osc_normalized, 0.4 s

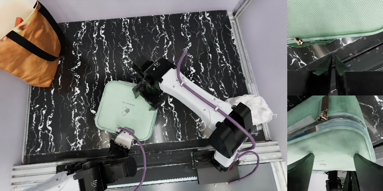R 271 -9 103, -9 10 -99, -74 -68 0, 75. L 94 92 68, 52 -30 -80, -45 -89 5, 7. Camera 146 3 768, 22 -2 -97, -9 -100 0

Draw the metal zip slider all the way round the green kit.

[0.000, 0.000, 0.000, 0.000, 0.000, 0.000, -0.74, 0.100, 0.170, 0.153, -0.002, -0.153, 0.142, 0.30]
